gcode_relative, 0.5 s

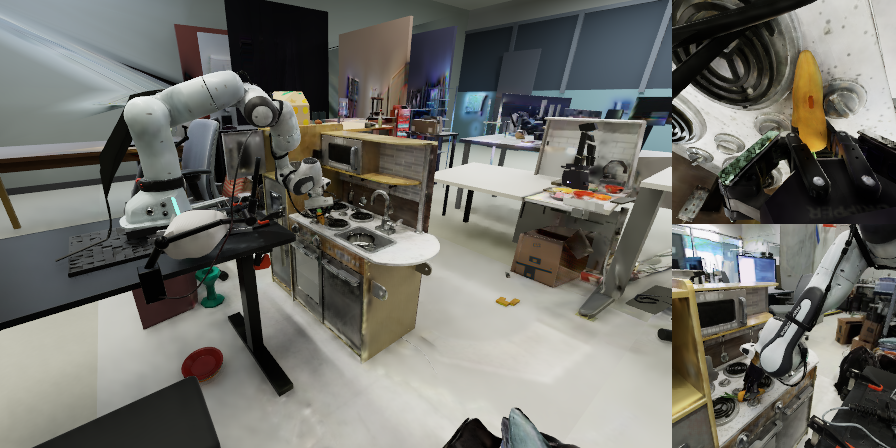R 679 100 22, 30 26 -92, -86 50 -14, 33. Camera -111 -1161 590, 53 76 -38, 82 -58 0

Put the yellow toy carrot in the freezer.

G91 G1 X-0.5 Y0.8 Z1.2 A-0.3 B0.4 C0.0 S0.0
